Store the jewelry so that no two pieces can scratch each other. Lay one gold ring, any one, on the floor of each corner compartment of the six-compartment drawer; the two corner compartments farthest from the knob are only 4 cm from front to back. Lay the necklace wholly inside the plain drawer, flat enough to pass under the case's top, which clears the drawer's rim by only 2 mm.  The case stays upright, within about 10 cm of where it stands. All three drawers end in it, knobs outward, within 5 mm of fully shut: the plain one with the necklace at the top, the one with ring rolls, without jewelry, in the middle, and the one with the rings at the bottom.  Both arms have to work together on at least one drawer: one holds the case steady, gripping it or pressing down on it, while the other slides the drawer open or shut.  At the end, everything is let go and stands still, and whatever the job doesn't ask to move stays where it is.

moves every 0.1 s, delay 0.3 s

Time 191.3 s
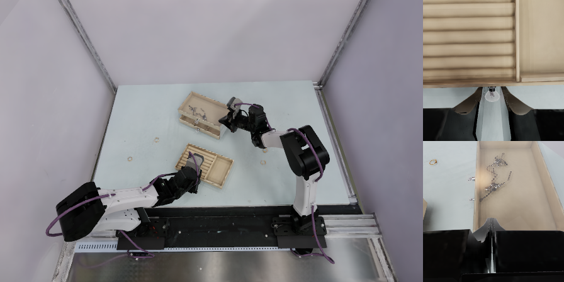C559 R500710407415517550550497586000 L476729346538564566589493455018

R501515496495499497500 L480502538506507502490
R501515496495499497500 L481499541507508502490
R501515496495499497500 L482494545509508501490
R501515496495499497500 L489489549510506500490
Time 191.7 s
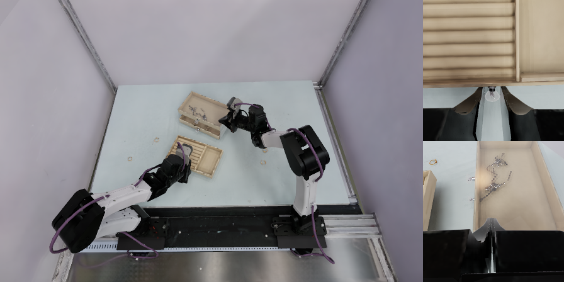C559 R500710407415517550550497586000 L464730356534565567591495458018

R501515496495499497500 L497484554511504498490
R501515496495499497500 L510481548511504497490
R501515496495499497500 L516481541511503496490
R501515496495499497500 L518482531510503496490
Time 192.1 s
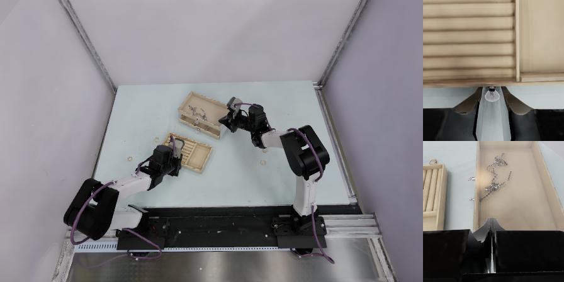C559 R500710407415517550550497586000 L453736365529570565591499459018

R501515496495499497500 L518484527510503496490
R501515496495499497500 L517484522509503496490
R501515496495499497500 L516484520509503496490
R501515496495499497500 L515482517509503496490
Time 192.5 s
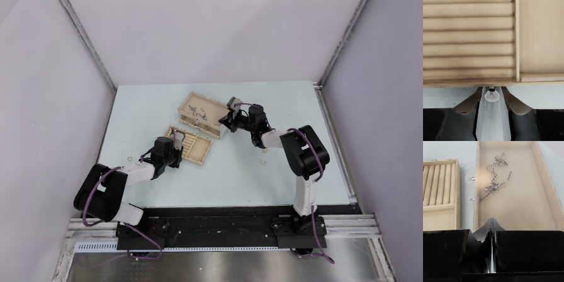C559 R500710407415517550550497586000 L454736374529570565591500459018

R501515496495499497500 L514482515509503496490
R501515496495499497500 L513482514509503496490
R501515496495499497500 L513483513509502496490
R501515496495499497500 L513483513509503496490
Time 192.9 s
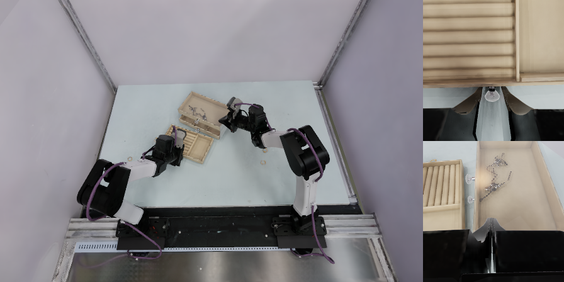C559 R500710407415517550550497586000 L455736376529570565591500459018

R501515496495499497500 L511483512509502496490
R501515496495499497500 L509486510507502497490
R501515496495499497500 L507489507505501498490
R501515496495499497500 L504493504503501498490
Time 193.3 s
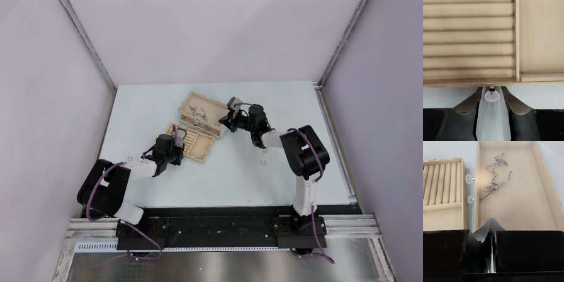C559 R500710407415517550550497586000 L456735377530568567591500459018

R501515496495499497500 L502494503
R501515496495499497500 L500497501
R501515496495499497500
R501515496495499497500
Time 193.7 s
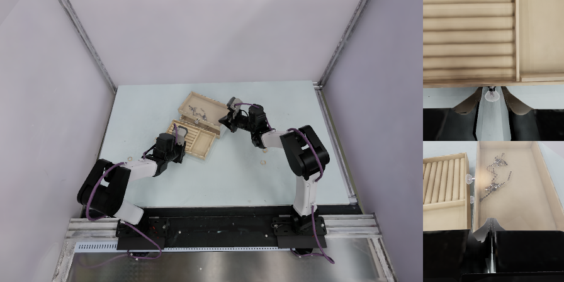C559 R500710407415517550550497586000 L458732379533564570590500457018

R501515496495499497500 L498500499
R500515496495499497500
R500515496495499497500 L499501498
R501515496495499497500 L499501498
R501515496495499497500 L499502498
R501515496495499497500 L499503498
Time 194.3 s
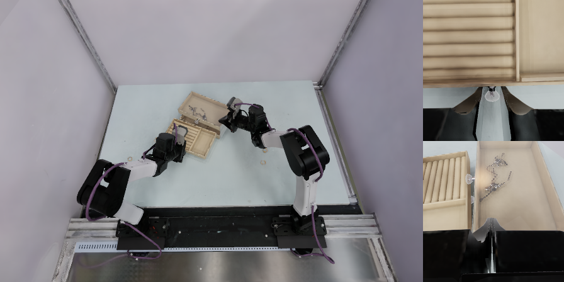C559 R500710407415517550550497586000 L458732380534563570590500457018

R501515496495499497500 L499503498
R501515496495499497500 L499503498
R501515496495499497500 L501501499
R501515496495499497500 L504500501500501501490
R501515496495499497500 L503499501
R501515496495499497500 L502499502
R501515496495499497500 L504499506
R501515496495499497500 L505500509
